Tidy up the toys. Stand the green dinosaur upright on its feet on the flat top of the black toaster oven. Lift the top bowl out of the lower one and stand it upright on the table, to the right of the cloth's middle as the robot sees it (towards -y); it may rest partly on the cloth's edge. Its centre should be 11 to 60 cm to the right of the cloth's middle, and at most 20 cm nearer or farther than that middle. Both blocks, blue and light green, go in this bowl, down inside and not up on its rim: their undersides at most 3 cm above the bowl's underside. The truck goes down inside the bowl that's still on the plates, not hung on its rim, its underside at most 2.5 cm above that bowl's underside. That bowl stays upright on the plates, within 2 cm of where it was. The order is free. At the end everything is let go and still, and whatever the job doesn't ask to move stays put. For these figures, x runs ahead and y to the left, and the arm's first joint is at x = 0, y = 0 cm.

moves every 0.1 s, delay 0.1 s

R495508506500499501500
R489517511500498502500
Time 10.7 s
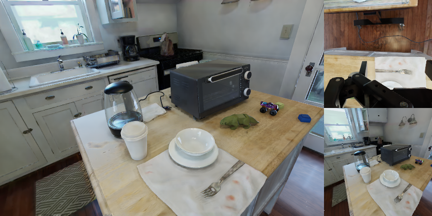C528 R561496300525596492422515439088e648438250

R479533522501497503500
R473547531501495504500
R468558538501494505500
R465564542501493505500
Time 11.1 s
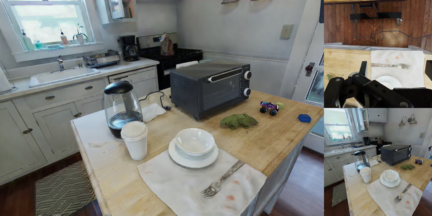C528 R555505305521597493423513438088e645437254

R464565545501493505500
R464565546501493505500
R464564546501492506500
R464563546501492506500
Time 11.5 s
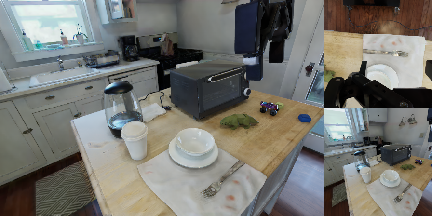C528 R543524317516599495426509433088e636437264

R463563546502492506500
R463563546502492506500
R462562545501492506500
R460562546501493506500
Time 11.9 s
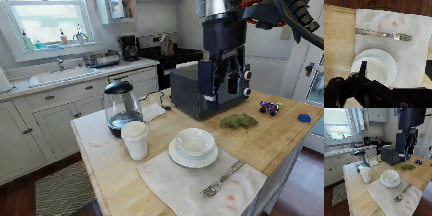C528 R532544330510600498430505429088e625439276

R459559547501493506500
R459559547501493506500
R464550541501494505500
R469542535501494505500
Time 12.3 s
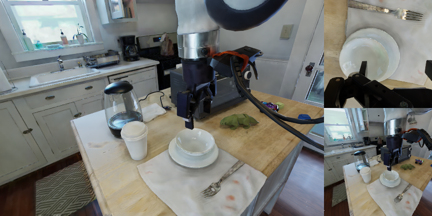C528 R521562341504600499434502425088e614444290

R479525525501496503500
R488511516501497502500
R494500510
R497495508
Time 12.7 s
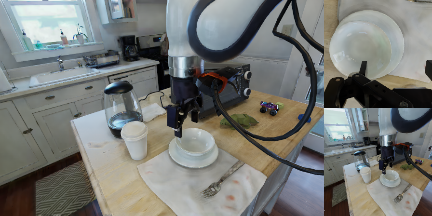C528 R515572347501600498436499423088e608450298

R499495506
R501497505
R502498504
R502499503
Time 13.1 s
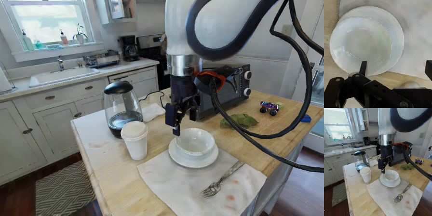C528 R514571348500600499437500422088e607450299

R502499502
R502499501
hold
hold
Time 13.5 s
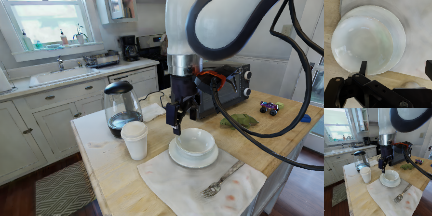C528 R514571349500600500437500422088e608450299

hold
R501509498500500500482
R501518497500500500482
R500529496500500500465
R499537495500500500475
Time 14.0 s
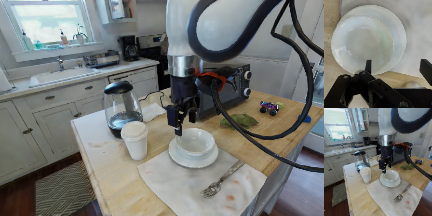C528 R514572349500600500438500422071e607451299

R498541495500501500466
R497541495499501500476
R496534496499502499484
R496527496500502499494
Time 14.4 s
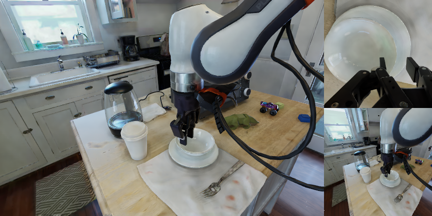C528 R515582348500600500439500421035e605453302

R495521497
R495517498
R495516498
R496517498500503500500
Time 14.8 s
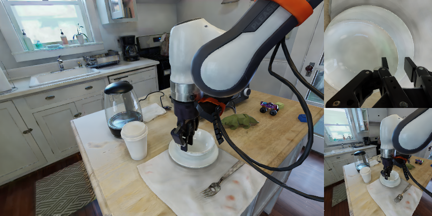C528 R515587348500600500440500420032e603456304

R496514498500503500500
R496512498
R497509498
R497507498
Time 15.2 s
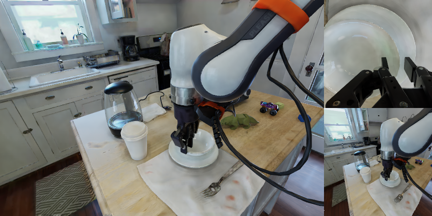C528 R515590348500600499439499420032e602457305

R497506498
R497506498
R497505498
R497504499
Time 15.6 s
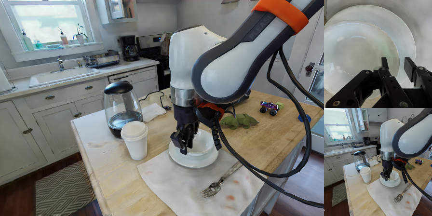C528 R515591347500600500438500421032e602457305

R498502501
R498500502
R499499502
hold
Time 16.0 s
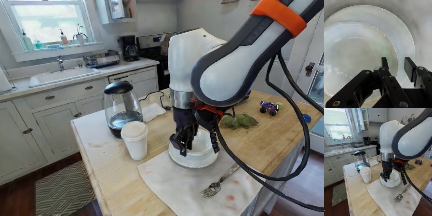C528 R514592347500600500437500422032e601457305

hold
hold
R500500499500500499468
R500500499500500499468
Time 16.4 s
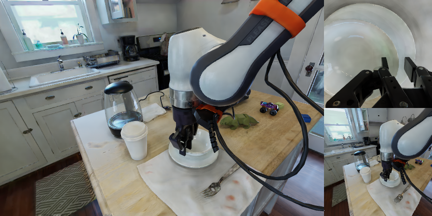C528 R514591347500600500437500422031e601457305

R500500499500500499471
R501500499500500499481
R501500499500500500491
R501500499500500500491
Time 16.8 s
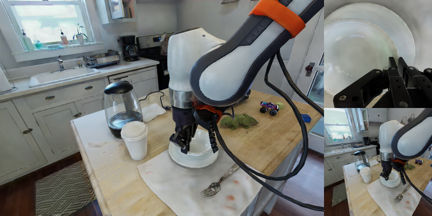C528 R514591347500600500437500422009e601458305

R501500499499500500491
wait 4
R501496500
R501491500
R502484501
R502477501
R503466503
R505456504
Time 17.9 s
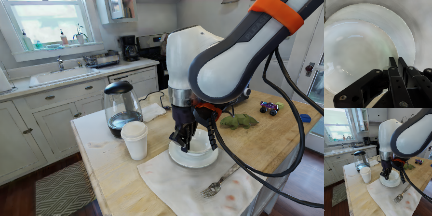C528 R514590348501600500437500422008e601457304

R506452504
R508452504500498501493
R507459502500498501494
R506466500500498501495
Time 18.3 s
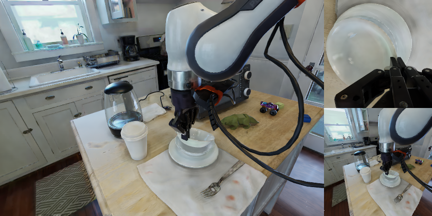C528 R514579350501600500437501423005e605453301

R504477498
R503485497
R502490497
R502492497
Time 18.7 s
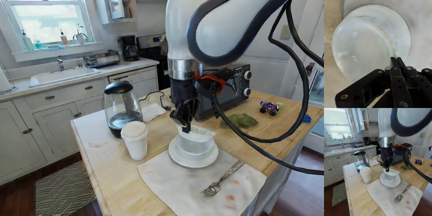C528 R515573350502600501437502422004e607451299

R502492497
R502492498
R503492498
R503494499
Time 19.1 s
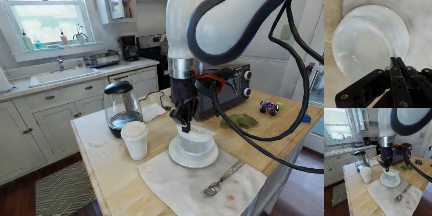C528 R515573350501600500437501422004e607451299

R504496498
R503499498
R502501498
hold
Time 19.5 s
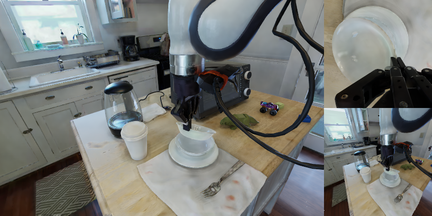C528 R516571350500600500438500422004e608450299

hold
hold
R498500501
R498500501
R498500501
R498500501
R498500501
R498500501
R498500501
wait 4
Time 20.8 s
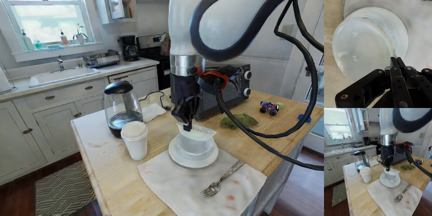C528 R516571349500600500438500422004e609449298

R508491500501502499497
R516482500501504498497
R541482499504508496497
R566485497506512493497
R586501495507514491497
R596515494508514490497
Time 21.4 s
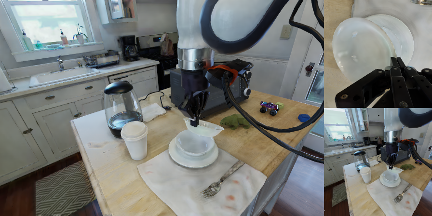C528 R524568350503600502433503426004e613446294

R587532494510514490497
R574544495510513491497
R550543495508510493497
R532538496506508496497
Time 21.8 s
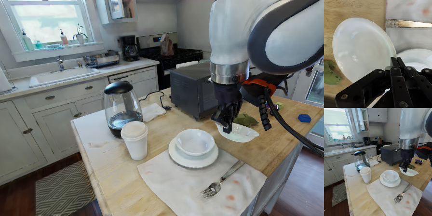C528 R549577349513599508424516437004e619442289

R516529499504505498497
R508524501503502499497
R503522503
R502522503
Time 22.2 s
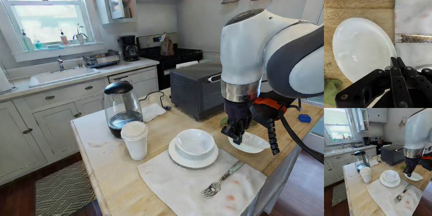C528 R555586347516598510421519442004e618443291

R501523503
R501525502
R502523501
R503521501
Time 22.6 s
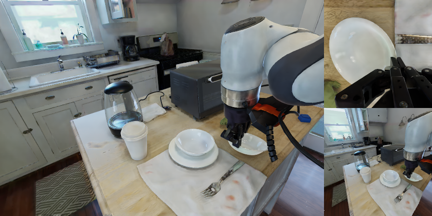C528 R555589347515598512421519442004e617444293

R504518501500500498526
R504516502500500498526
R504515502501500498525
R501510502501500499515
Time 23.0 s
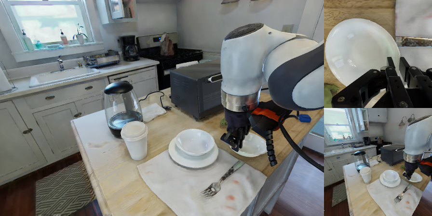C528 R556592347516598511421520442020e616445294

R498503501501500499506
R496497501
R496494502
R498495502
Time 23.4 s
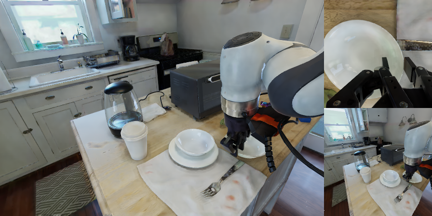C528 R555594347516598512421520442030e614446296

R501496502
R503497501
R503498500
R503498499
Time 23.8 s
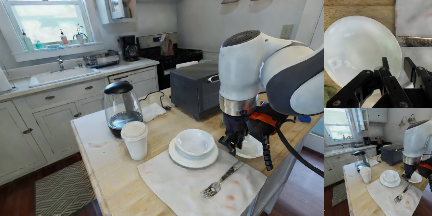C528 R555594348516598512421521442030e614446296

R502498499
R501498499
R501498499
R500498499
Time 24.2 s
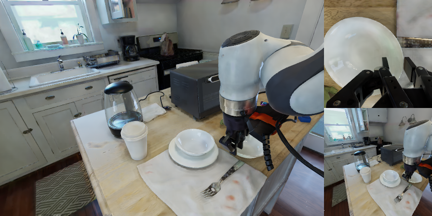C528 R555594348517598512421521442030e614446296

hold
hold
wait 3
R499490498
R498479497
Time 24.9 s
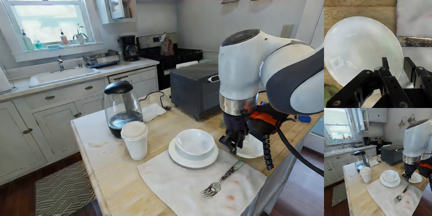C528 R555593348517598512421521442030e614446295

R498472498498492503507
R499469500497483505507
R510472512495474507515
R521477524494468508509
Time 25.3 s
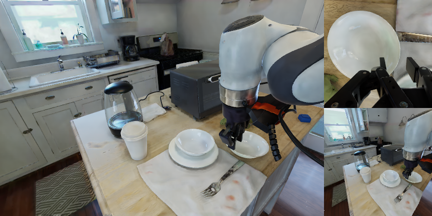C528 R554586348515598513427520434038e618443292

R532480542494467510515
R539482556495467510507
R542483565496468510513
R543485569496468510507
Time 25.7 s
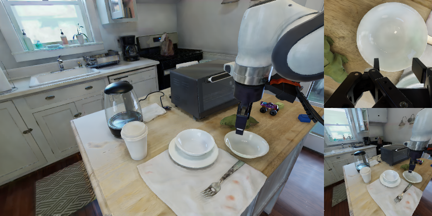C528 R563579360504599509451510413055e625441289

R539486568496467510515
R524491551498475508509
R522492551497473508508
R517496545496474508505
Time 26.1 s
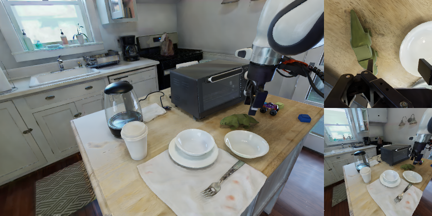C528 R576574378494600506478504403071e629441292

R517498546496475508505
R511502536497483506505
R504506525498490504500
R497508514498495503500
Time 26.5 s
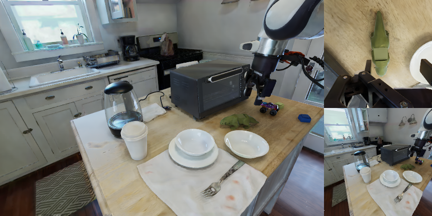C528 R583571388489599501499501400076e631442296

R494508509499497503500
R495506508499498503500
R495505508499499503500
R496505507
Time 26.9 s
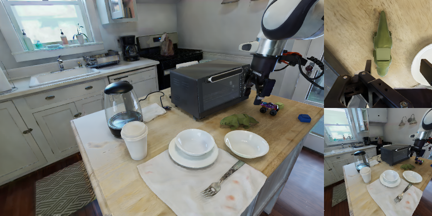C528 R582572389488599500502500400076e631443298

R498504506
R500503504
R501501502
hold
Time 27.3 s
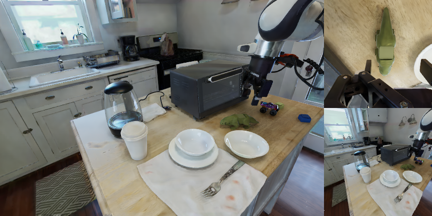C528 R581573391486599499502499400076e630444300

hold
R500498499
R500499498
R501499499
R501499499
R501499499
R501499499
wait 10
